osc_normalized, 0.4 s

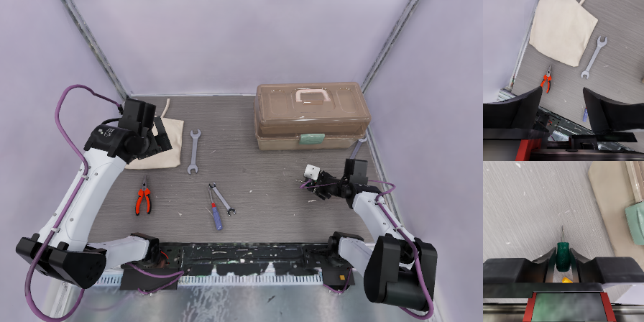R 244 -255 57, 49 61 -63, 87 -38 30, 32. L 282 294 248, 58 31 -75, 42 -91 -5, 90. Camera -112 -5 864, 49 1 -87, 0 -100 -1

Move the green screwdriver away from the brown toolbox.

[0.037, 0.049, -0.141, -0.023, 0.028, -0.001, 1.00, 0.000, 0.000, 0.000, 0.000, 0.000, 0.000, -1.00]
